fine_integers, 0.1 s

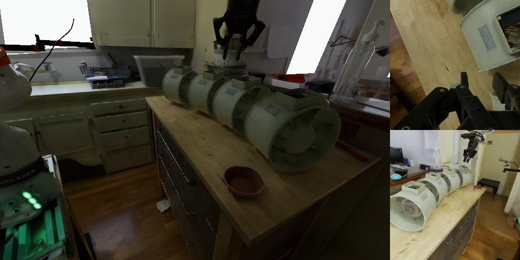R 573 -269 308, 24 32 -92, 77 -63 -2, 38. Camera 141 -597 321, 60 66 -45, 75 -66 3
57307,-26921,30831,-26230,-12343,-5354,3753

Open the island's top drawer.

55667,-22324,30182,-25348,-14978,-4488,3712
